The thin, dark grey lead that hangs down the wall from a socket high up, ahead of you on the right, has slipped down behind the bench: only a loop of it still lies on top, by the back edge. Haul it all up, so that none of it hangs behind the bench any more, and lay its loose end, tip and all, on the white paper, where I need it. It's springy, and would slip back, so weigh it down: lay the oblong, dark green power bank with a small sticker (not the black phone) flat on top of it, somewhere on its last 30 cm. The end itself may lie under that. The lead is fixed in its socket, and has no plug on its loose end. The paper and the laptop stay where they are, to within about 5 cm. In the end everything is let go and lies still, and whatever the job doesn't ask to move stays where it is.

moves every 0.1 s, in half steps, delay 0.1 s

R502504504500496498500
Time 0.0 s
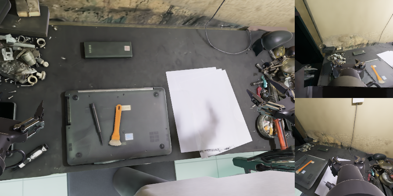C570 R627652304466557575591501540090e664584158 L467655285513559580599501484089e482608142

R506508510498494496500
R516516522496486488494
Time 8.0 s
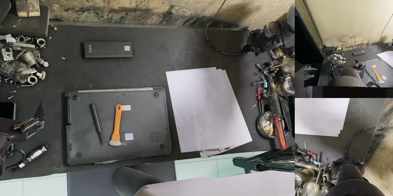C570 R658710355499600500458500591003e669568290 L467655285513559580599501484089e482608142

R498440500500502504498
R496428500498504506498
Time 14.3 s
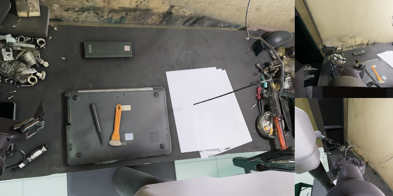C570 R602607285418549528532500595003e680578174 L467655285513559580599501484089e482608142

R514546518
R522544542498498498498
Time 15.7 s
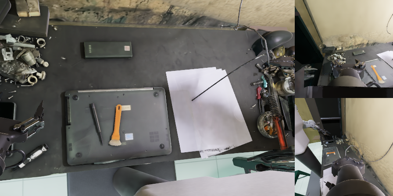C570 R619632314420557519523500597003e697571210 L467655285513559580599501484089e482608142

R534552536498496496498
R534554532496496494498
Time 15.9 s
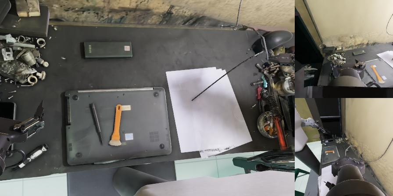C570 R621635316420557518522500598003e697570214 L467655285513559580599501484089e482608142

R532556530496496494498
R532560530498494494498
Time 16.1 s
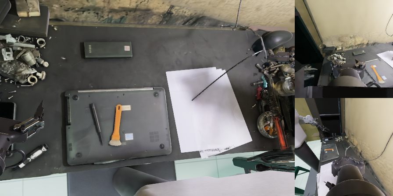C570 R624640319421559516520500598003e698569220 L467655285513559580599501484089e482608142

R530560526498496494498
R528562526498496494498
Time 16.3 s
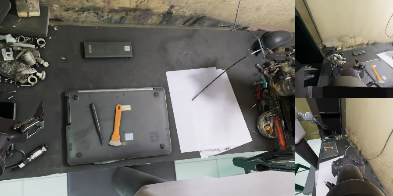C570 R628647323422560515518500598003e698568226 L467655285513559580599501484089e482608142

R528566524498496494498
R526564522496496494498
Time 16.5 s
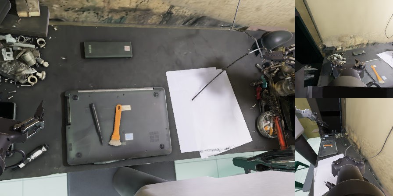C570 R630651324422561514517499599003e698567230 L467655285513559580599501484089e482608142

R522566520496496494498
R520570520498496494498
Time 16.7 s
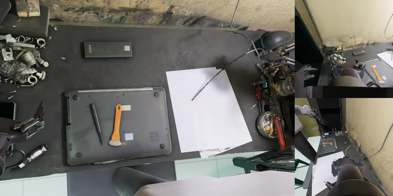C570 R632657326423563512516500599003e697566236 L467655285513559580599501484089e482608142

R518566514496496494498
R518568512496496492498
